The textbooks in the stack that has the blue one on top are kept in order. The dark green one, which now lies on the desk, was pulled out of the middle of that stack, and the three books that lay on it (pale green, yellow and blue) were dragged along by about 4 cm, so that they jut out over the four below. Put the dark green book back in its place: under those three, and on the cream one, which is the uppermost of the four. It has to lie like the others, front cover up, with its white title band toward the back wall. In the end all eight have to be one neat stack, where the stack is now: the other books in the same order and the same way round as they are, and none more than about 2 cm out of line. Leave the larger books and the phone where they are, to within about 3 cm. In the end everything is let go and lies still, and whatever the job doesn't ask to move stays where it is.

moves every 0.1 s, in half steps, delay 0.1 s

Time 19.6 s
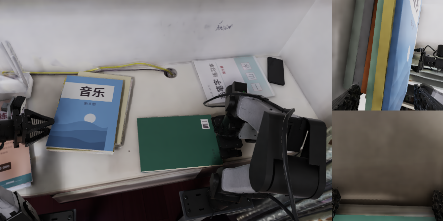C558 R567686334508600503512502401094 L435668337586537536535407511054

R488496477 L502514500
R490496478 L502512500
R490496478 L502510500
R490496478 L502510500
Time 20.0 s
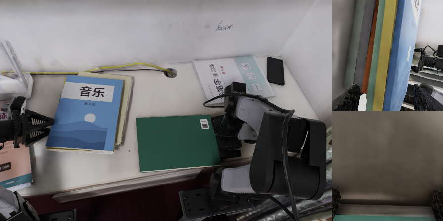C558 R566686334508600503511502401094 L435669337586537536535407512054

R491496482 L502510500
R494496489 L502506500
R499496496
hold
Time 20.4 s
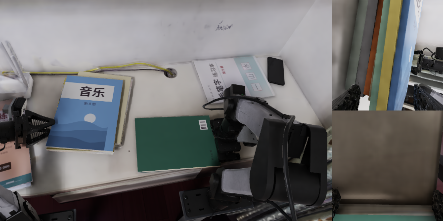C558 R565686331506600502510501401094 L435670337586535536533406512054

hold
R501498504
R503498505
R503498507
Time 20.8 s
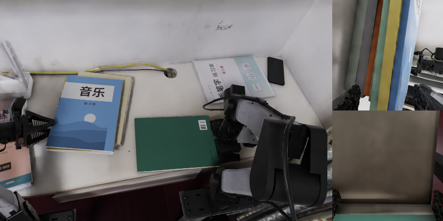C558 R565686330506600501510500400094 L435670337586535537533406512054

R503498507
R503498507
R503498507
R503498507
R509468508504500499460 L500500500500500500508
R515440509504500499460 L500500500500500500508
R521414510504500499475 L500500500500500500505
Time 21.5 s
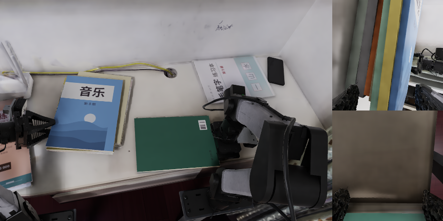C558 R565685330505600501511500401065 L435670337586535537533406512059

R519428516504500499495
R513458508496454499500
R508484500490406498500
R507488505490370498500 L495498485500492502500
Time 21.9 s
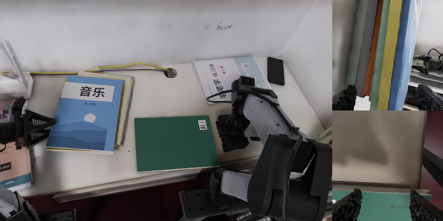C558 R566676330505600501527499404050 L435670337586535537533406512062

R508488514492350499500 L492496468500484502500
R487488538498374500500 L492498454500478502500
R464488560502404500500 L492494454503478507500
R462488564506438499500 L494496468503484507500
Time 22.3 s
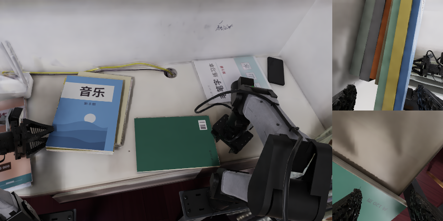C558 R564676329504600498574496433050 L435671330584534543530406516062

R454490573508454500500 L502498476503488507500
R450492580512462500500 L512500482503490507500
R454492581514470503500 L513498486503492507500
R451492588516470503500 L514496501503494507500
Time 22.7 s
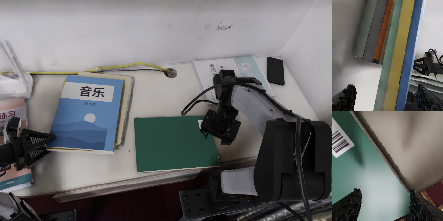C558 R556676334503600496590495457050 L437672325580535548529406518062

R445492596518468503500 L516496513503496505500
R448492592518470503500 L515496515
R441496595517470505500 L521494520
R439498596517468505500 L522492524
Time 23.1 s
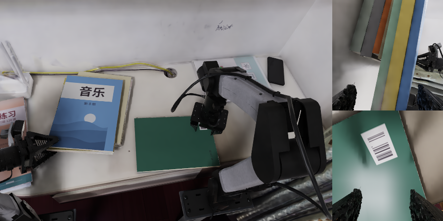C558 R549676341503600496596496472050 L439672324579536550530407519062

R445498589517472505500 L518490524
R440502591517470507500 L514490525
R443502587517472507500 L509490526
R441506589517470507500 L512490525
